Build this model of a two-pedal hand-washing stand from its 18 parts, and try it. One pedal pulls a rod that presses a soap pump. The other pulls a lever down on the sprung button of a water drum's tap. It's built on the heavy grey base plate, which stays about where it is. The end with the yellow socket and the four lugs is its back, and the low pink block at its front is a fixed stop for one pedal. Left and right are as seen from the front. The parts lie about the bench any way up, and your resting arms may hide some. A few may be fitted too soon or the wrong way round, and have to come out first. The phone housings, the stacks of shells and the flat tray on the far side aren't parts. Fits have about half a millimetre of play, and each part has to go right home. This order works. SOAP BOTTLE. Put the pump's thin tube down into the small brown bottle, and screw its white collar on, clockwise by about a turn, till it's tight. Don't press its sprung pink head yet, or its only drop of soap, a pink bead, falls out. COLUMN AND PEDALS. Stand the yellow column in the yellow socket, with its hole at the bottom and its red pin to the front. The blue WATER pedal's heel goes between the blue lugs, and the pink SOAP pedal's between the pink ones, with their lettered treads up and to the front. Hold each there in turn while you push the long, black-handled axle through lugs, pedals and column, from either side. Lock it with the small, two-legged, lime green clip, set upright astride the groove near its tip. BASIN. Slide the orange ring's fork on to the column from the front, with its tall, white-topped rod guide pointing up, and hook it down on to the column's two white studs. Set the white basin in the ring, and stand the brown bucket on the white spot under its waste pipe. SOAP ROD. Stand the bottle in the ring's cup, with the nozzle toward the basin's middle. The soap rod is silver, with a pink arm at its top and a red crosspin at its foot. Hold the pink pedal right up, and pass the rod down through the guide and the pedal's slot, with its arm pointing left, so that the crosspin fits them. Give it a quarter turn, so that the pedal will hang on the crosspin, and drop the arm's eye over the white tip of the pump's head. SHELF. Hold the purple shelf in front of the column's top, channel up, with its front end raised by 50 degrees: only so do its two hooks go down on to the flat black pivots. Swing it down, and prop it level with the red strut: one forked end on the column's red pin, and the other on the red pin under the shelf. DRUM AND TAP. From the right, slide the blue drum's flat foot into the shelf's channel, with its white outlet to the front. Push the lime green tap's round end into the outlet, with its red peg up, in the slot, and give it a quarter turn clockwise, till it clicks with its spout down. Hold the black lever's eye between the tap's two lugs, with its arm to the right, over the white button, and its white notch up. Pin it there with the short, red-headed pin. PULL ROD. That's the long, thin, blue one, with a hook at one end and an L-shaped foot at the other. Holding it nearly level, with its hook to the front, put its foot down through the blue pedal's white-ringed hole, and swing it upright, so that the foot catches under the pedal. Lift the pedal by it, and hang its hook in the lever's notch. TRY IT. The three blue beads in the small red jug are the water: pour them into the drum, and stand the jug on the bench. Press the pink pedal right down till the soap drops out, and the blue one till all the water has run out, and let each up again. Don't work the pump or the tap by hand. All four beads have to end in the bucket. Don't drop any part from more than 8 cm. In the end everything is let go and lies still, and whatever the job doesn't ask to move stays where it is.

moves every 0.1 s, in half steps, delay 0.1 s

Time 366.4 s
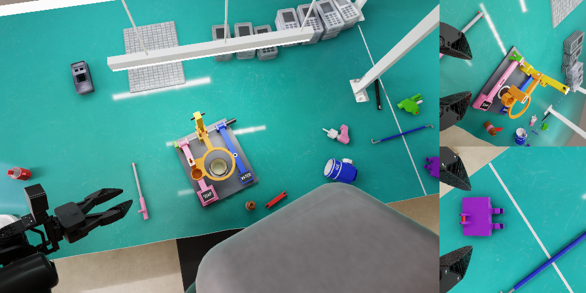C574 R688707292499600501536499593086e642619223 L434680264568556547572459444049e431642163

R498530498
R498522498
R498522500
R498526502
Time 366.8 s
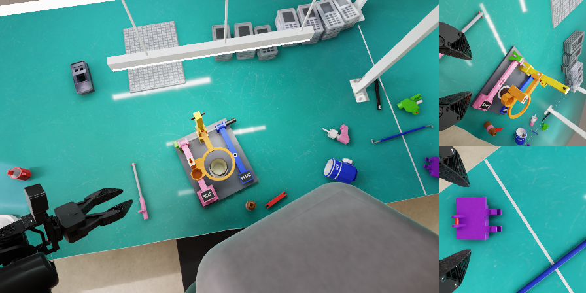C574 R687712291499600501537499593093e641620224 L434680264568556547572459444049e431642163

R498528500
R498522500
R500520500
R500518500
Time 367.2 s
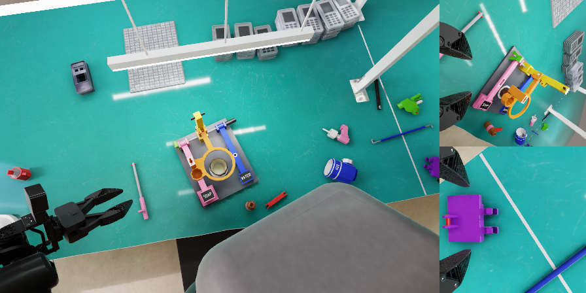C574 R687717291499600501537499593093e641622226 L434680264568556547572459444049e431642163

R500510500498502500460
R500502502500500500460
R500500502500500500460
R500502498500500500460
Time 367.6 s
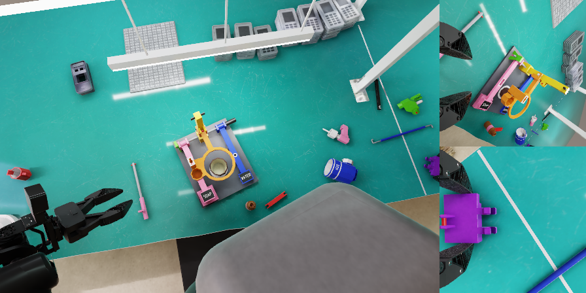C574 R687718292499600501537499593072e640622227 L434680264568556547572459444049e431642163

R501502496500500502460
R500502498500502502460
R500490498
R498478498
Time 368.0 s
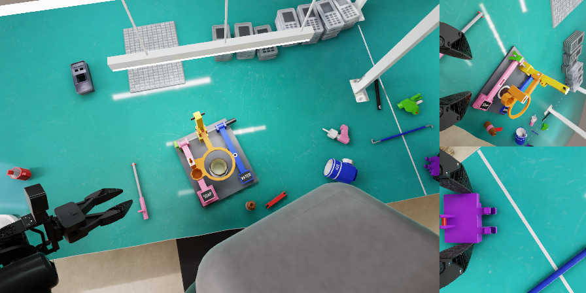C574 R687718291498600501538500593072e641622227 L434680264568556547572459444049e431642163

R500470502
R501468504
R502468502
R499468504
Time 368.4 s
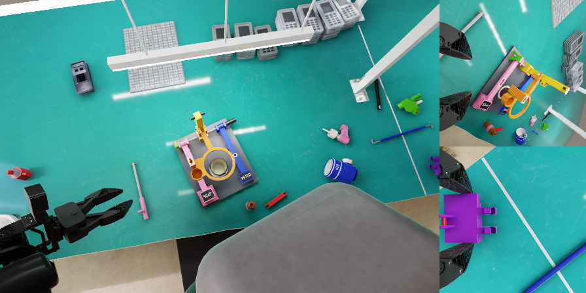C574 R687713291498600500538500592072e641621225 L434680264568556547572459444049e431642163

R499482504
R499492504
hold
hold
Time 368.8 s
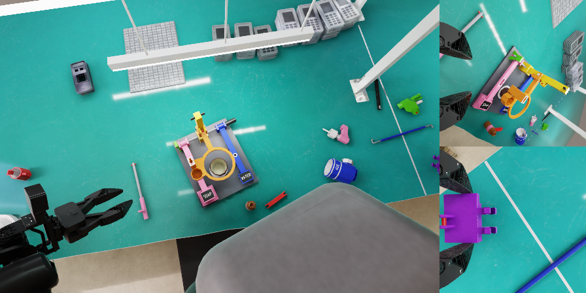C574 R687710291498600501538500593072e642620224 L434680264568556547572459444049e431642163

hold
R497498504496494497490e502498502
R493498507490484488490e503496507
R487496516482468477490e504492511
R477494525475454467490e507488517
R468490531472444461490e506484521
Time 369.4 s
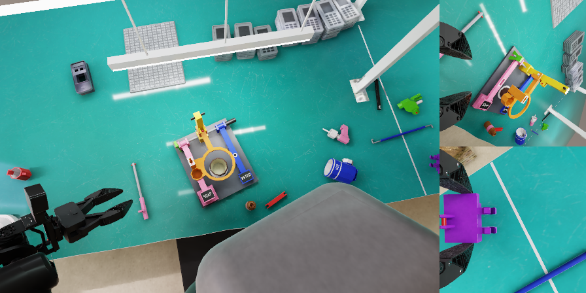C574 R686709292511599491524506597072e642619225 L434680264568556547572459444049e431642163

R456484541473434455490e508482522
R443480549476428451490e508480524
R424480550480426452490e508480524
R407480547487426457490e506478521
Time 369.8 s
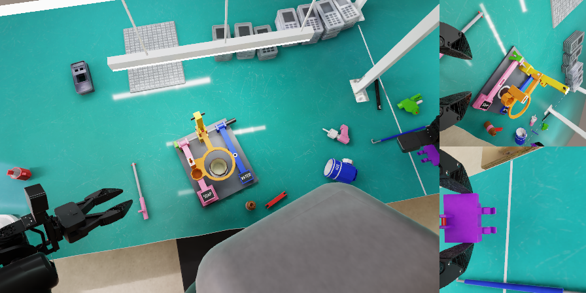C574 R678705301549586488483523596072e644615230 L434680264568556547572459444049e431642163

R390480538492428464490e507478517
R382482522495434473490e507478517
R387488509497444479490e506480515
R399490499500454486490e504482513
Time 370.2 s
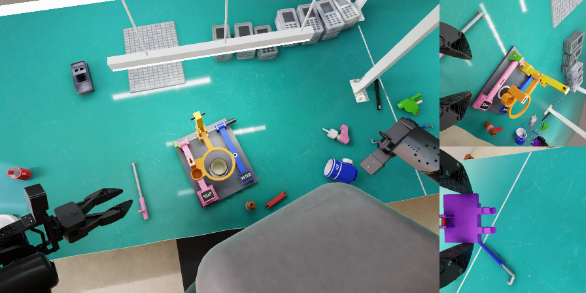C574 R656701308569571515448535577072e645611233 L434680264568556547572459444049e431642163

R420492494501466492490e505486509
R452494496501480496490e503490505
R482496499500492498490e502494502
R498496502
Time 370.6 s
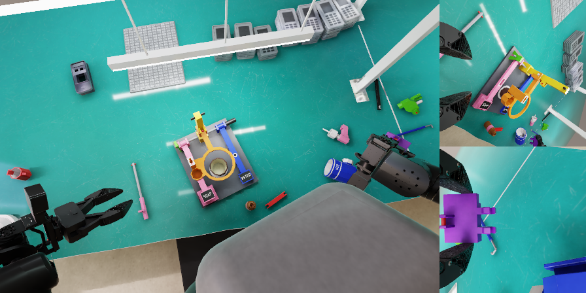C574 R643700307568567529435538566072e646609235 L434680264568556547572459444049e431642163

R502496502
hold
hold
R492498511502494500490e500498502
R466500531505484505490e497504506
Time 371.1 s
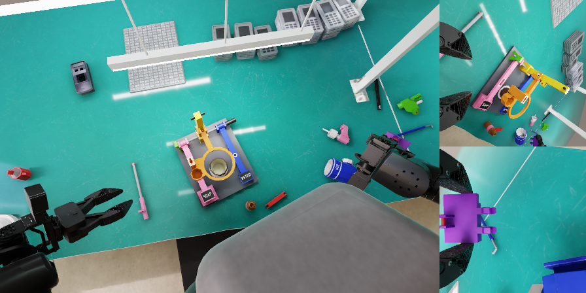C574 R642699308568567530434538565072e646609235 L434680264568556547572459444049e431642163

R427502558512470510490e494512509
R384496584520456514490e490520512
R341488596524442516490e487526518
R302472600527432519490e484528524
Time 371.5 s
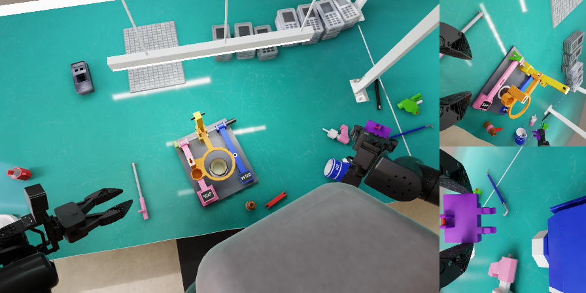C574 R624699321552566553417526549072e644611237 L434680264568556547572459444049e431642163

R267454590529424519490e481530529
R241436567531416518490e478530535
R226420538532412516490e475526540
R225412503532410512490e474522546
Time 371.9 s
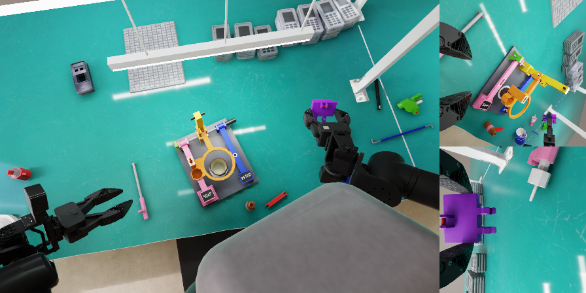C574 R575688338503555584400509498072e640617243 L434680264568556547572459444049e431642163

R235406471534410506490e471516550
R261412438530414501490e471512552
R293420418529420497490e473504550
R331436408530428493490e475500549
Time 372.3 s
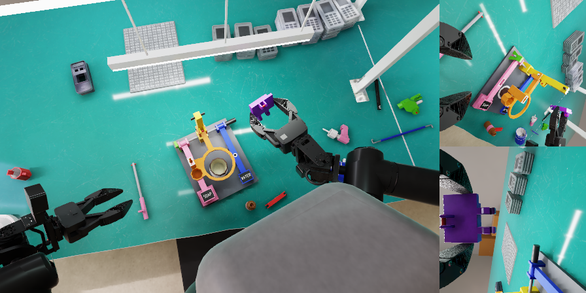C574 R523671329447535577421513440072e635620252 L434680264568556547572459444049e431642163

R368452408526438492490e478496543
R402468420520450491490e482494535
R435478440515466493490e485496528
R465488466511480496490e491496517
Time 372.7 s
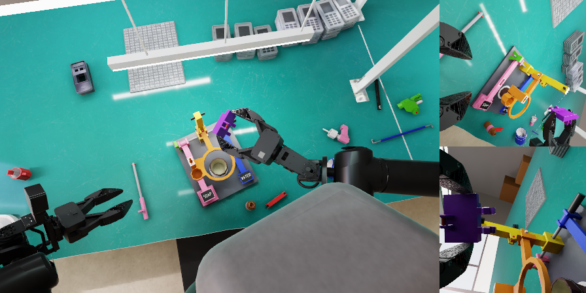C574 R498662312421528555453529417072e631619260 L434680264568556547572459444049e431642163

R484496485505492497490e497498508
R496498497
hold
hold
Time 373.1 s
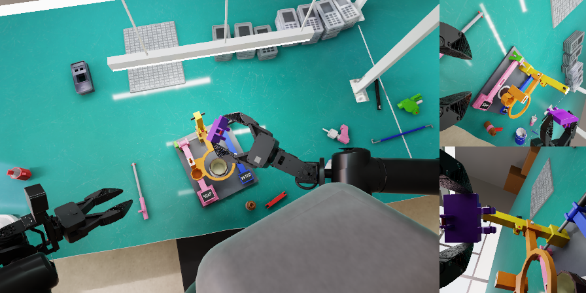C574 R495661308419528551458533415072e630619262 L434680264568556547572459444049e431642162

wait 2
L512494510505506505500e494496501
L546476536523520522500e486490498
L597448561543534534500e479482494
L643420565555542532500e473478493
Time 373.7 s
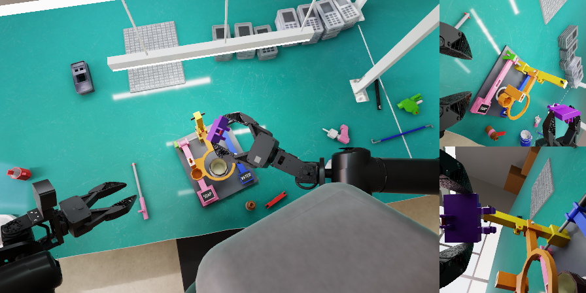C574 R495661309419528551458533415072e630619262 L440677270566558548571474434049e429640162

L652410547553538521500e475478494
L616428522535528508500e482486497
L554468503514514502500e492494501
L512494500
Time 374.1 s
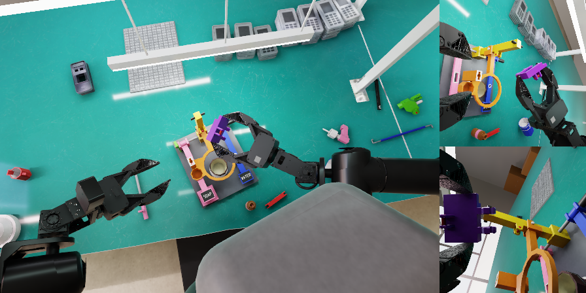C574 R495661309419528551458533415072e630619262 L464662278570551550556505417049e425637161

hold
hold
hold
L510500504503498496500e505502497
L536504516509496485500e515506493
